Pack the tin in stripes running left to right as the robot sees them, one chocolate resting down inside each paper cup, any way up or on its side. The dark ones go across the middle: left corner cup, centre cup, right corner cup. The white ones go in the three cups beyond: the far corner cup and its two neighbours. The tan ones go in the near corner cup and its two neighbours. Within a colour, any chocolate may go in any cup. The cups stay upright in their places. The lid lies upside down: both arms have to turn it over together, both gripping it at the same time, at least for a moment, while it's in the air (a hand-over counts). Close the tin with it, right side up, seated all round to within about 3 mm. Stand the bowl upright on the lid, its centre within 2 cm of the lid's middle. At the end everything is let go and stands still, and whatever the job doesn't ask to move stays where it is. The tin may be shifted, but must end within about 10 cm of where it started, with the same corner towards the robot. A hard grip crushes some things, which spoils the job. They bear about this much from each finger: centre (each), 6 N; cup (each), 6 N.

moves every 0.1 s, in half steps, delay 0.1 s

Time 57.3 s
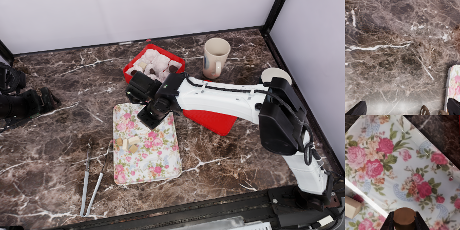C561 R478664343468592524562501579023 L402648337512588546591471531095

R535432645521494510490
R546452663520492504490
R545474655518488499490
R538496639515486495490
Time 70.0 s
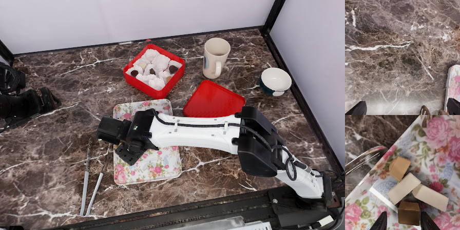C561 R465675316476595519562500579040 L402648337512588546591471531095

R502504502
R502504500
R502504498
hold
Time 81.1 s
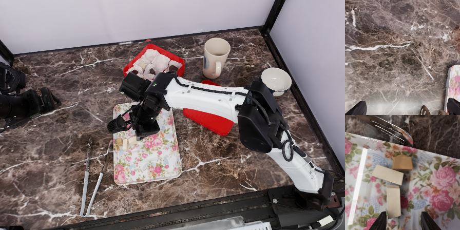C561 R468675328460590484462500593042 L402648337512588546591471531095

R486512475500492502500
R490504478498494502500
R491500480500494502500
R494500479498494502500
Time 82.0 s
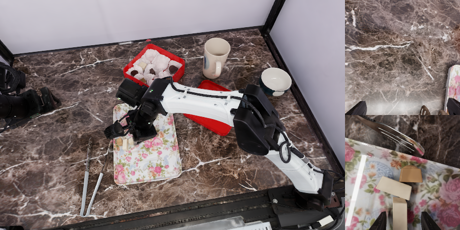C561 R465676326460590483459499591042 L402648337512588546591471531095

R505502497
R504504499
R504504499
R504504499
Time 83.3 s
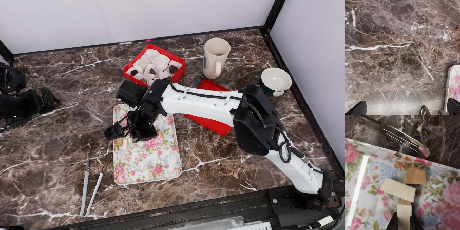C561 R466676325460590481459500591014 L402648337512588546591471531095

R502500502500502500487
R498468502503500505490
R493438503506500511490
R491406517511502520490
R490374531513506527490
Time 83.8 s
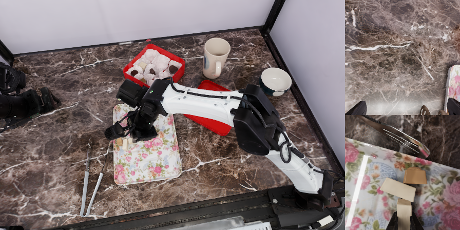C561 R466676324460590481459500591014 L402648337512588546591471531095

R488358575520520538490
R487358616523532543490
R498388658522548545490
R503414686521556542490
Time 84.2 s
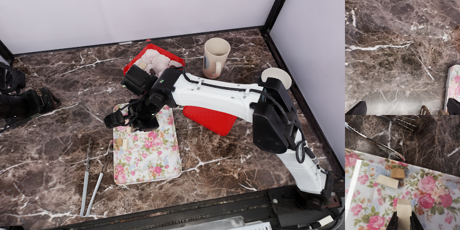C561 R466660335445583492468488594014 L402648337512588546591471531095

R506438692521562542490
R504440694521564542490
R500436693522566545490
R497430697524566547490
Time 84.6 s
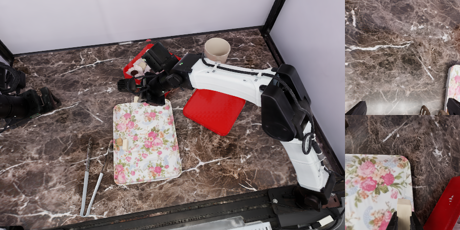C561 R470658362435574515499480598014 L402648337512588546591471531095

R499440697522566545490
R503456698521566542490
R504466690520564538490
R506460678520560538490
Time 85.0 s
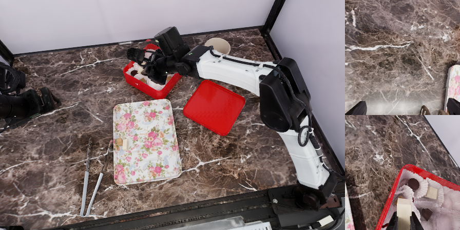C561 R472656388432562540531475592014 L402648337512588546591471531095

R506454660518554534490
R506450645518550534490
R506458625515544527490
R509474607512538523490
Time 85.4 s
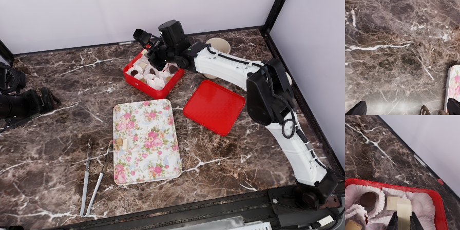C561 R473655408436551557553476581014 L402648337512588546591471531095

R508490581509530516490
R510502559506522511490
R509498538505516507490
R507484530505512507490
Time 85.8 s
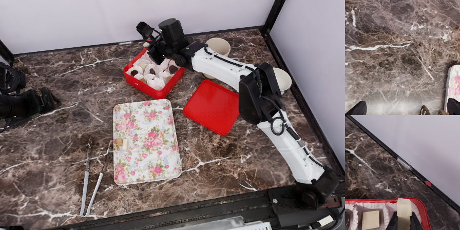C561 R474659415439549563561477576014 L402648337512588546591471531095

R503470527507510507490
R504464525509510508490
R506470523507510507490
R506478521505510505490
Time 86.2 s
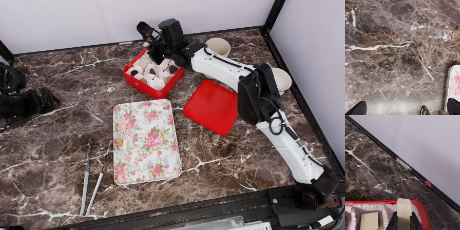C561 R474658416440548564562478575014 L402648337512588546591471531095

R505480519505508505490
R503482515505506505490
R503494509
hold
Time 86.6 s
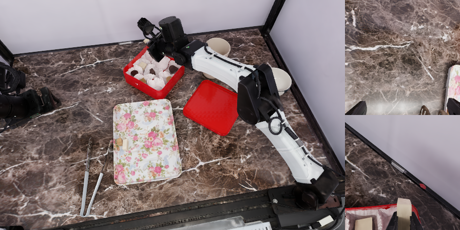C561 R474655418441546567565477573014 L402648337512588546591471531095

hold
hold
R496498499
R498496500
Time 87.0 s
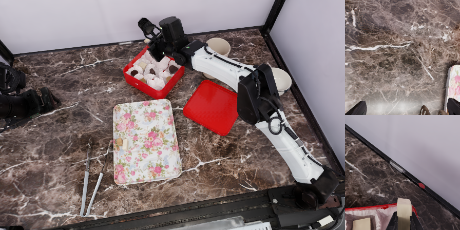C561 R475656418441545567565477572014 L402648337512588546591471531095

hold
hold
hold
hold
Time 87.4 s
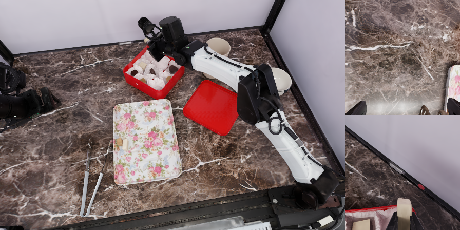C561 R474655419441544568565477572014 L402648337512588546591471531095

hold
R500518498498500498490
R500532498497500495490
R500546498495500495490
R503562496491500492490
R503560494491500492490
R503550494493500493490
R503528496495500495490
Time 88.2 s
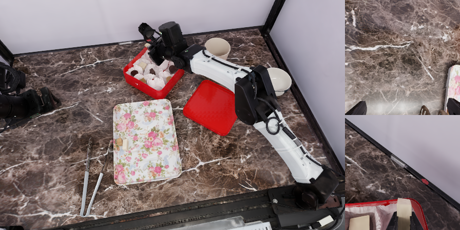C561 R474663418442548566565478573014 L402648337512588546591471531095

R501518496
R501514496
R501512496
R501510496
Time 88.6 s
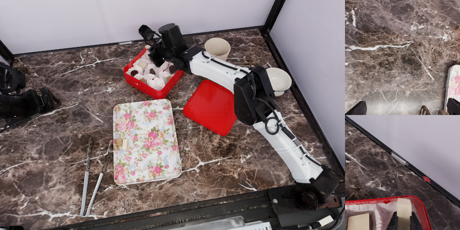C561 R475664418442548566565478573014 L402648337512588546591471531095

R501508496
R501508496
R501508496
R500504498
hold
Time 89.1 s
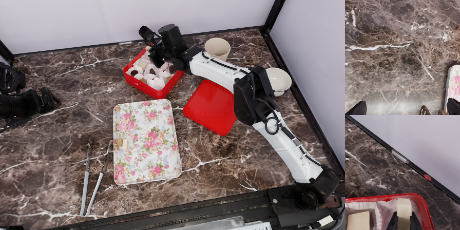C561 R475665418443550565564478573014 L402648337512588546591471531095

hold
hold
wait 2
R500498500502500500514
R500498500502500500508
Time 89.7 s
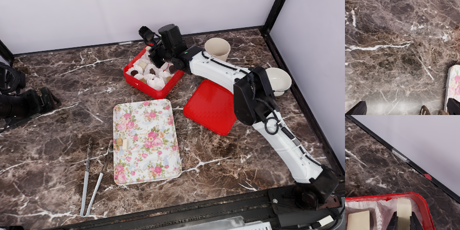C561 R475665418443550565564478573014 L402648337512588546591471531095

R500498500502500500507
hold
hold
hold
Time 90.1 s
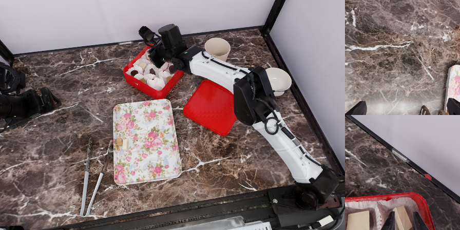C561 R475665418443550565564478573022 L402648337512588546591471531095

hold
R498470500504500503500
R496440499507500505500
R495412495509498508500
